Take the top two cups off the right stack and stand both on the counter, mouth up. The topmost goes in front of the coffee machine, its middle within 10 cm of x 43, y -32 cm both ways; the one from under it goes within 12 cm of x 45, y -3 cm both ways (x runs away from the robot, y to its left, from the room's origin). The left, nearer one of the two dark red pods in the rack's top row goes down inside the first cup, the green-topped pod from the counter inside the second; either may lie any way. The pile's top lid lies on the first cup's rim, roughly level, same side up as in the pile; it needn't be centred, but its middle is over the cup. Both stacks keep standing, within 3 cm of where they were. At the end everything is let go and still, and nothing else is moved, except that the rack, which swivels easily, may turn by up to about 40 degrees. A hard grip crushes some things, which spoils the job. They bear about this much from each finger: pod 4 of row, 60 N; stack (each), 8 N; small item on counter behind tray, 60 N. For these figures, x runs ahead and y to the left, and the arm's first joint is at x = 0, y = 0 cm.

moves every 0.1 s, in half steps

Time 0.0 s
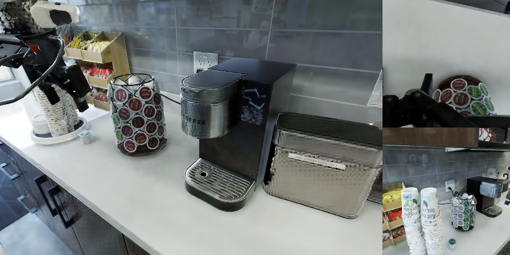C529 R426544363504598519409496541087e340482265

R487496517510494501500
R472492535522490501500
R451486556534482503500
R438480565543478503500
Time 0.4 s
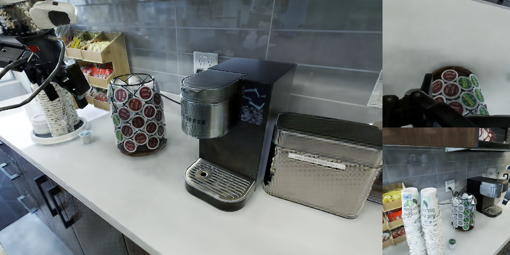C529 R423543368502596528407491536087e340483263

R451484547536482502500
R447484549538482501500
R442482556543480503500
R454486545533482502500
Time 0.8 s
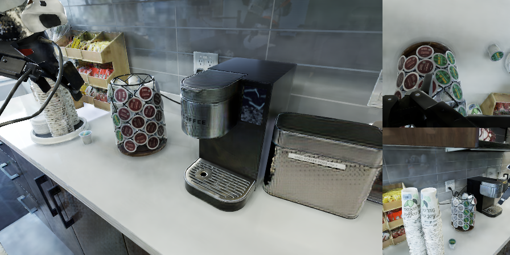C529 R416541377497590544405484526087e340486256

R447486549536480502500
R442482556541478504500
R454486545534484503500
R449484548536482502500
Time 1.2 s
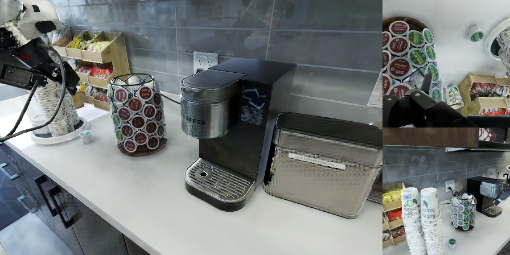C529 R409539384492581558403480515087e344490250

R444480555540480502500
R454484545533482502500
R449484548534480503500
R444480555541480504500
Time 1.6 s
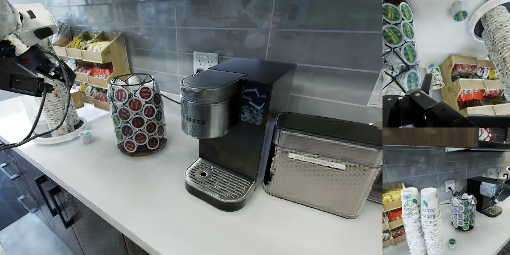C529 R403537392486570570403477503087e350492245

R456482544534484503500
R449484548536482502500
R445480553540480502500
R455482542532482503500
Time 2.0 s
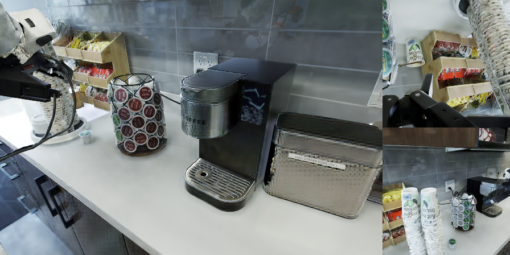C529 R396534400479557580403476491087e360494242

R449482548534480503500
R446478554540480505500
R458482543533484502500
R449482548536480502500
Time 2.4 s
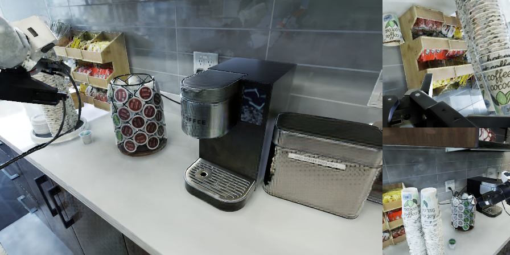C529 R389532407471543586405477479087e377497242

R445478553540480502500e661548527
R456480539533484504500e629542523
R448480546535482505500
R447476552540480505500
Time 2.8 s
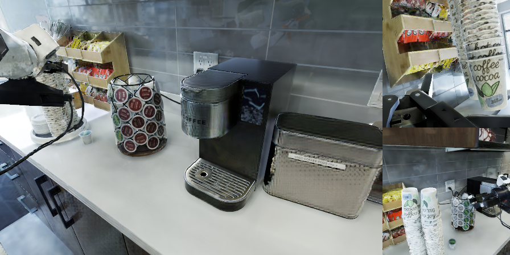C529 R382531414464529589407481468087e397503247

R458476540533484504500
R450472550538480506500
R449466555543478507500
R463470544536484507500
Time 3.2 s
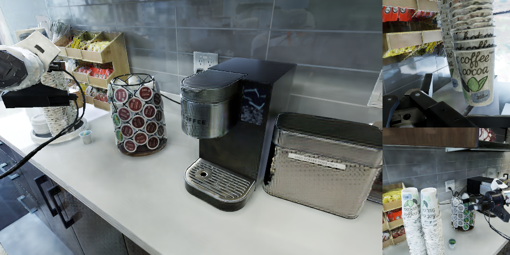C529 R375529422456514589410487458087e419517258

R460470546537482509500
R463468544536484507500e598648603
R469468543536484507500
R480472533528490505500
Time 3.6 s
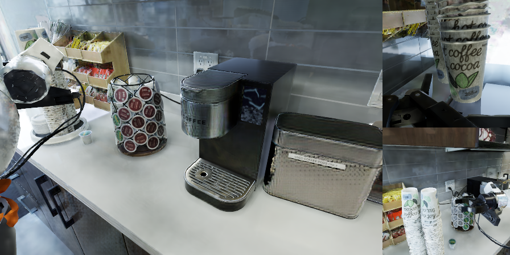C529 R368527428448500586415491449087e434534271

R483476531526492506500
R486478529523492503500
R488480528522492501500
R488484528520494502500
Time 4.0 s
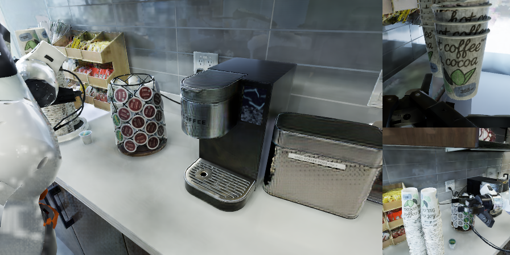C529 R366525430445492583417495445087e438544279

R489486525517494502500
R489486525517494502500
R489486525517496502500
R489486525517496502500
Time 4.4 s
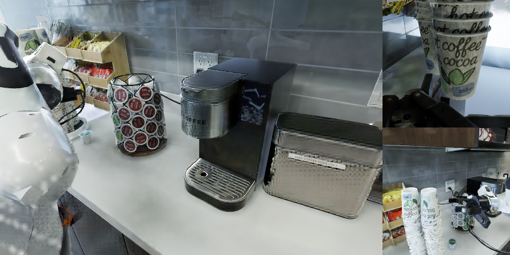C529 R364524433443487581418497442087e440550283

R491490521513496502500
R496492516510498501500
R501494513507498500500
R502494511506500499500
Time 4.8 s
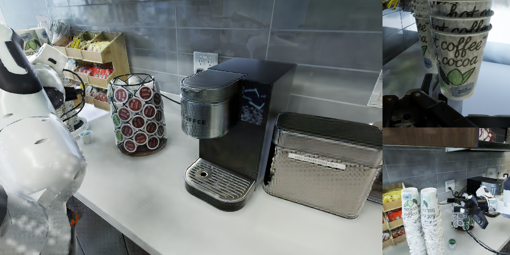C529 R363524434442484580419498441087e440553286

R502494511506500499500
R501494509506500499500
R499496510
R500498507
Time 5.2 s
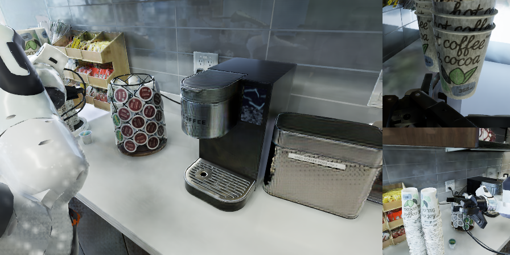C529 R363523435442483580419500441087e440554287

R500498504
hold
hold
hold
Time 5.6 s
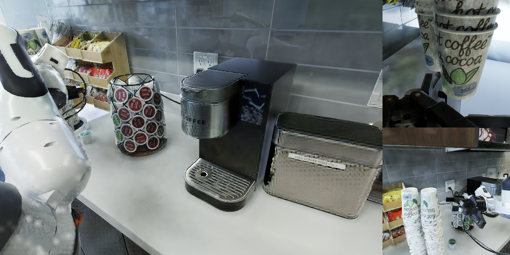C529 R363523435442482579419500441087e440556290

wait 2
R487490521
R475480544
R463476563
R458476571
R459478565
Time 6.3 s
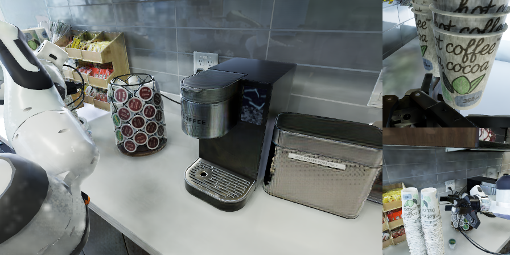C529 R358521442441481579420500440087e441556299

R474484547
R484486537
R491488528
R492490526
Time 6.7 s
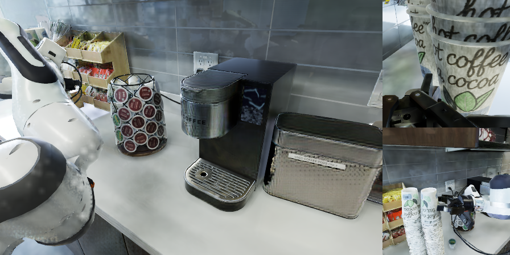C529 R354520448441481579420499440087e440556308

R491490524
R488492523e497470523
R489492520e496468521
R487498521
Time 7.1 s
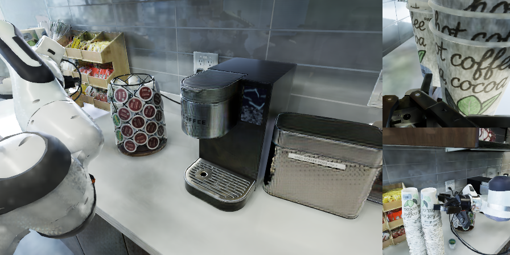C529 R353518451442480579420501440087e439556312

R487502521494502497500
R492502518492502498500
R495502515492502498500
R499502510495502499500
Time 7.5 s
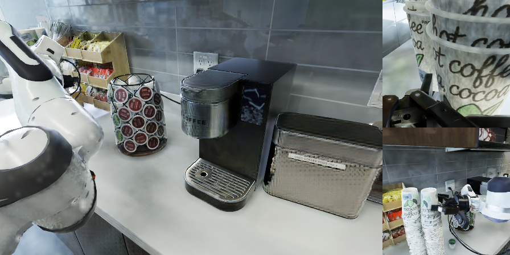C529 R351518452441480579420501440087e439555314

R501502509495502499500
R500502507495502499500
R500502507493502500500
R499502505495502499500
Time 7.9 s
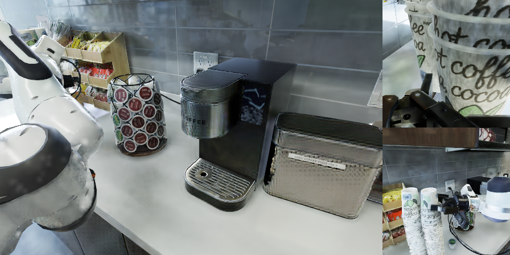C529 R351518453442481579420500441087e439554314

R499500505
hold
hold
hold
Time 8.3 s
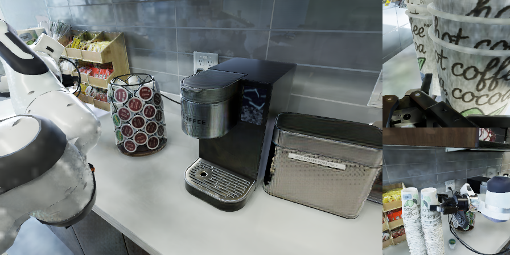C529 R351519453442483580419500441087e439551314

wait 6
R502494496
R501490495
R501490495
R501492495
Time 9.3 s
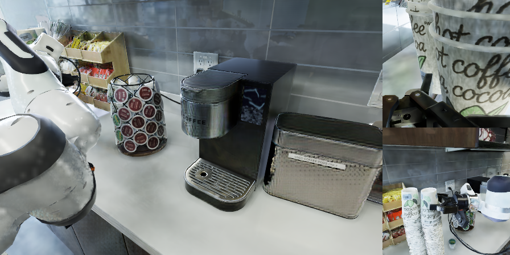C529 R351518453442483580419500441087e439551314

R502496496
R502498496
R502498496
R502498496
R502498496
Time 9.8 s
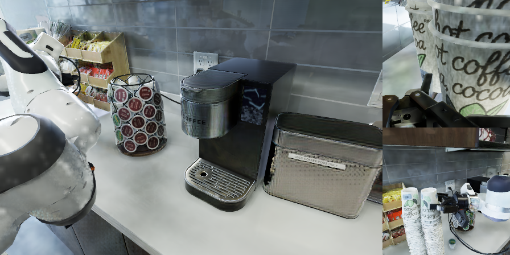C529 R351517453442483580419500441087e439551314

hold
hold
hold
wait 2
R498502497
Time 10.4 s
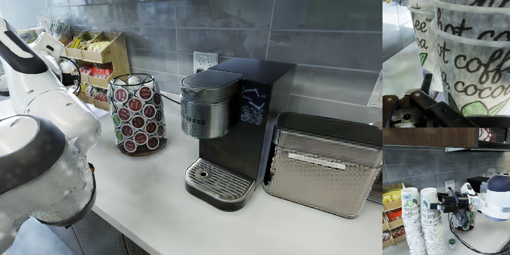C529 R352517453442483580419500441087e439551314

R496502498
R496502498
R496504498
R498504497
R499502498
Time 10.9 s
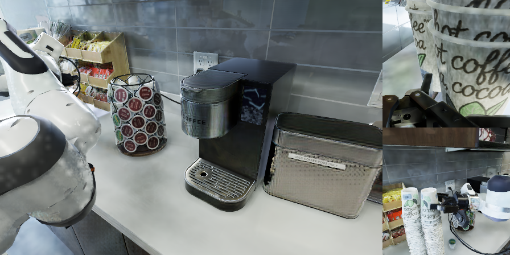C529 R352517453442483580419500441087e439551314

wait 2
R500504500
R500504500
R500504500
R500504500
R500504500
R500504500
R500504500
R499504503
R499504503
hold
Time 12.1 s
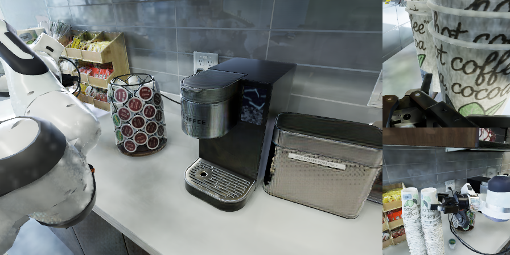C529 R352518453442483580419500441087e439551313

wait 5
R500498500
hold
hold
hold
hold
R500498500500500500482
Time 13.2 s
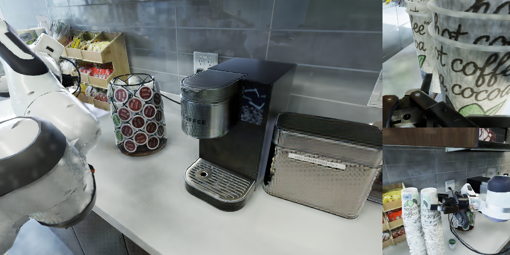C529 R352518453442483580419500441086e439551313

R500498500500500500482
R500498500500500500484
R500498500500500500494
hold
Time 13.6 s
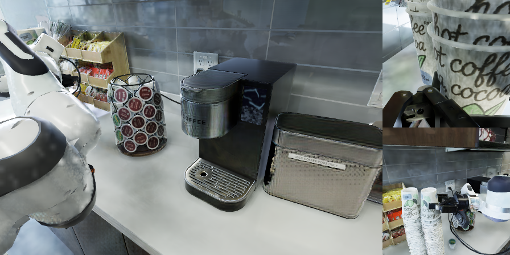C529 R352518453442483580419500441070e439551313

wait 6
R500464500
R500430500
R499390503
R497368506
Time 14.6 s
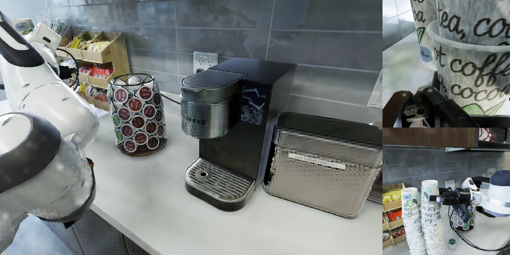C529 R353507451442479579419500441070e439547313

R493358511494500497500
R490356515491500496500
R489404518490500494500
R495452519490502494500
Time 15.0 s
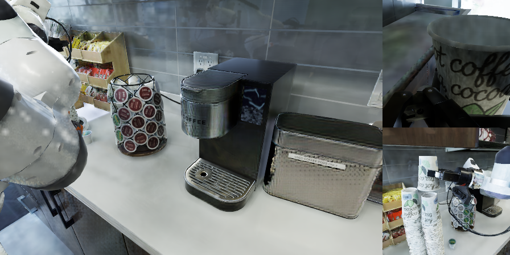C529 R352486451441479578420501440070e436532312

R499492519490502494500
R503508517492502498500
R505510513493500500500
R506510510494500501500
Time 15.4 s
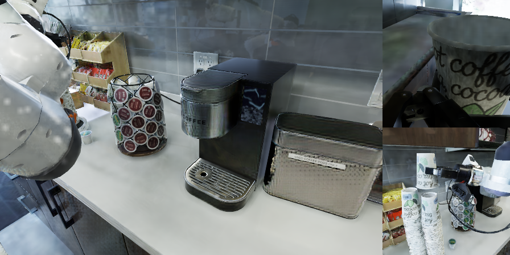C529 R351485452442481579419501441070e434527311

R505510509
R502506508
R499504505
hold
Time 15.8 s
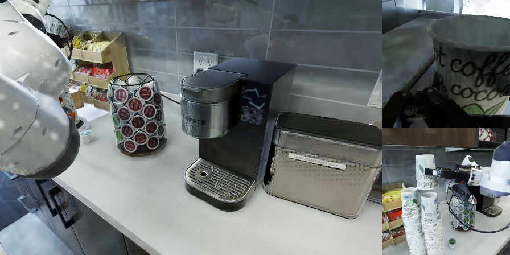C529 R352486453442482579419500441070e434525311

hold
hold
hold
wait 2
R513500483493502508500
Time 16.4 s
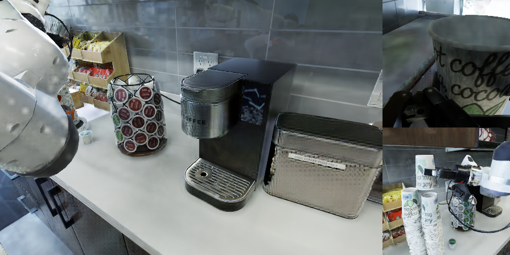C529 R352487453442483580419499441070e434525310

R525502467486502520500
R538504446478504529500
R543504427473506537500
R546506416469506539500
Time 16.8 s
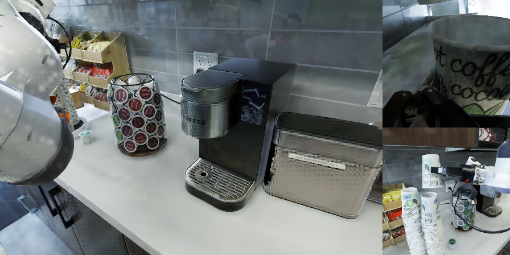C529 R357487448445484582420480443070e434524303

R548510410468506541500
R549512412468508541500
R545514414468508541500
R543514415468506541500
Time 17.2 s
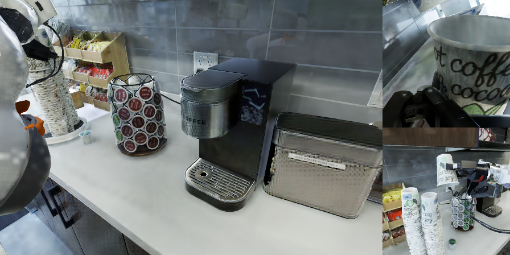C529 R366488437451487586426453451070e433521287

R542514416467506540500
R542516416467504540500
R544520417466506538500
R546528420466506538500
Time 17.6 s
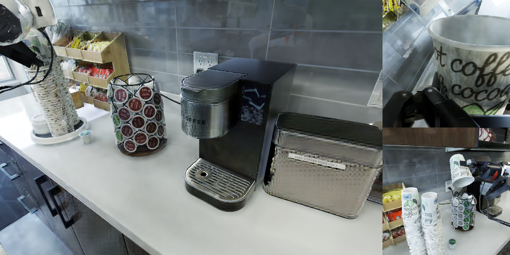C529 R374488426455490589440430461070e425517267

R548534424465508539500
R550544427467508540500
R551548429470508540500e386486383
R534540446478506529500
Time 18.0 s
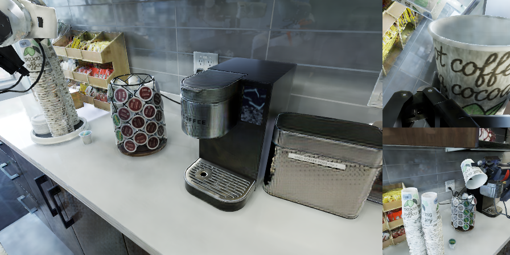C529 R384493416460495591455414476070e408511248

R535540448482506529500
R536542447483506531500
R530538453485504527500
R536542447486506529500
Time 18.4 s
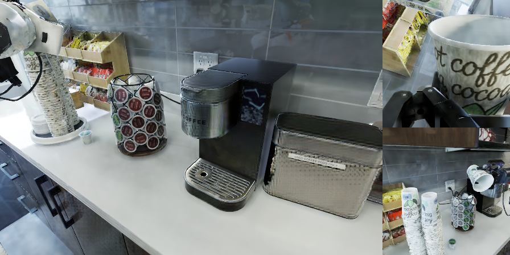C529 R391498410463498593469406486070e397510239

R543546443488506532500
R540546445491506528500
R542548441492506530500
R542550441493506532500
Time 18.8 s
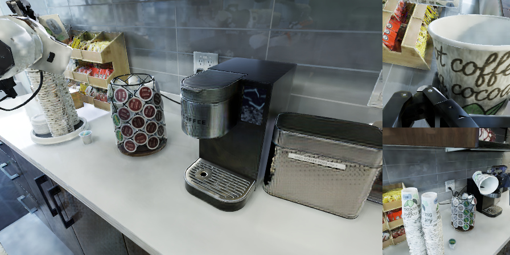C529 R400505403468499595485401494070e388511234

R540550442495504531500
R542552441495504531500
R543554443493504532500e438526464
R538550446492506530500e439520470
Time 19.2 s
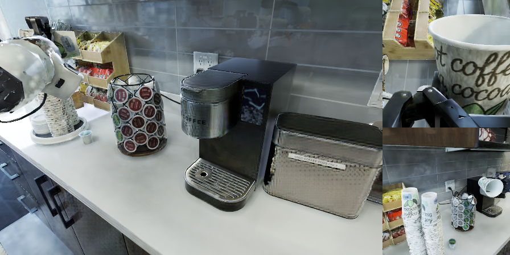C529 R410513396473497596503400498070e380513229

R539552448492506530500
R540556449490506531500
R539558452489504529500
R540560454489504529500
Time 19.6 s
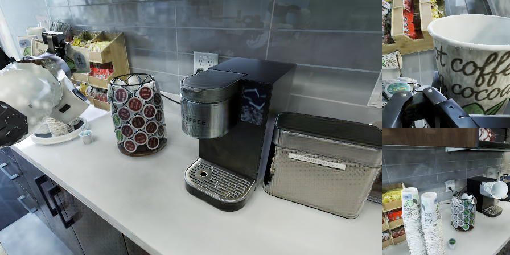C529 R419520389478497597521402502070e372514227

R543562454487504530500
R541560458487504530500e456478507
R541562458487504530500e460472511
R545562458487504530500
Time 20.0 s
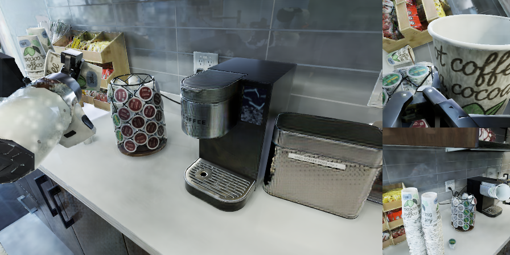C529 R427529381482498598538408505070e366511228

R544560461487504530500
R549558460487504530500
R550558462486504531500
R548554463487504530500
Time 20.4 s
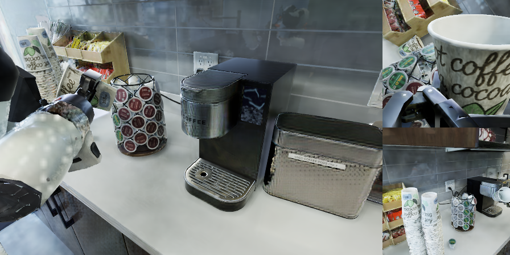C529 R436537375487500599554416507070e363507230

R548556463486502531500
R550558462487502533500e509460532
R549556465486502531500
R549558465486502531500
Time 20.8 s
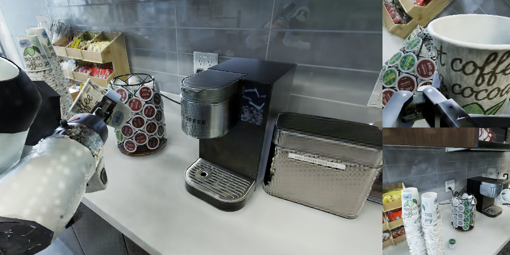C529 R446545368492503600568427508070e364503234

R549560465487502533500
R547558466487502533500
R547560469487502533500
R546562471488502535500
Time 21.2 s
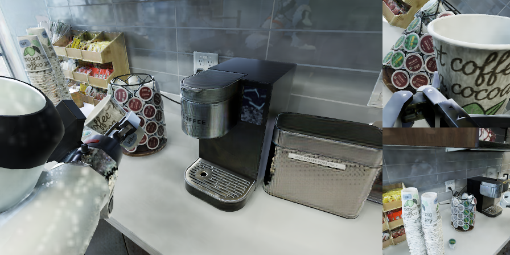C529 R455554360496508600580441508070e366498238

R541558479488500532500
R539564480489500534500
R539568480490500536500
R533564485491500533500
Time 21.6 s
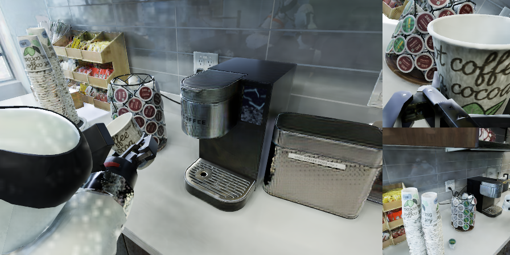C529 R463563354499511599590456506070e372496241

R531568486492502535500
R528574488492504539500
R521568492495502535500
R520572495496504537500
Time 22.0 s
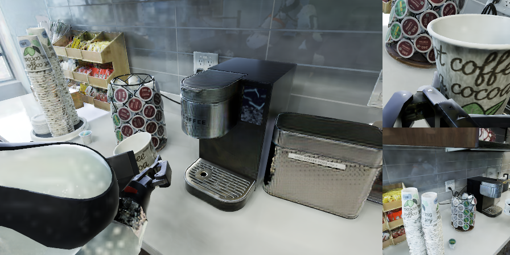C529 R469574350502515599596473502070e379496243

R520576495497504539500
R516570500499504535500
R514574504500504532500
R509574508500504528500
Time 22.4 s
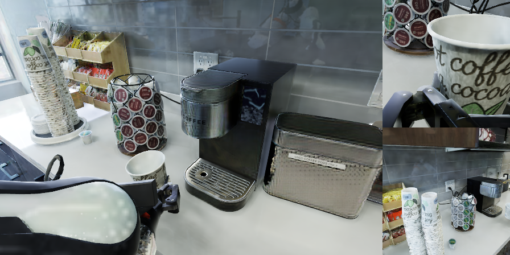C529 R473584346504517598599489498070e385498244

R507570512501502525500
R505558516500502521500
R500552521502500515500
R497546523502500511500
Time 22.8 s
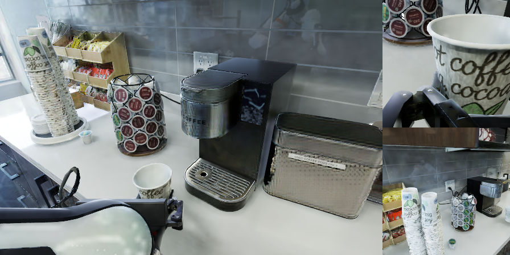C529 R475592344505519598600497496070e390500245

R493542525502498508500
R492538526504498507500
R491536528505496504500
R490536527504496502500
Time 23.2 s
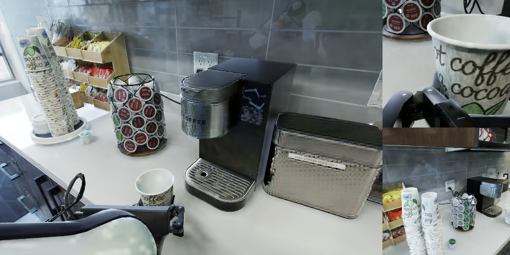C529 R475595344505519598600499495070e392502244

R490536527504496502500
R488536528
R488530528
R487524530
